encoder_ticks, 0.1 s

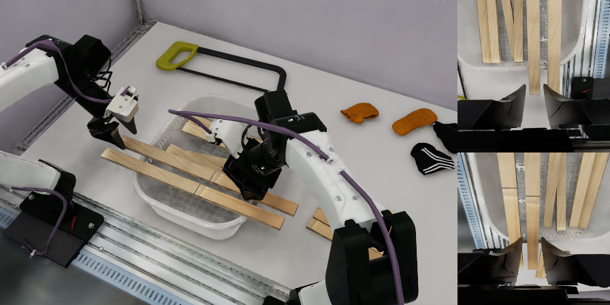R joints 42 74 63 -55 -20 -44, 179 -93 161, 3 53 -85, 100 1 4, 38. L joints -3 61 53 -72 42 86, 177 210 162, 11 -67 -73, -99 -1 -14, 41. Camera -300 -279 904, 56 28 -78, 44 -90 0
2530,2886,2761,1425,1819,1545,38,2016,2737,2651,1229,2525,3032,41

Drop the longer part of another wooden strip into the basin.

2534,2894,2765,1431,1829,1548,38,2016,2737,2651,1229,2525,3032,41
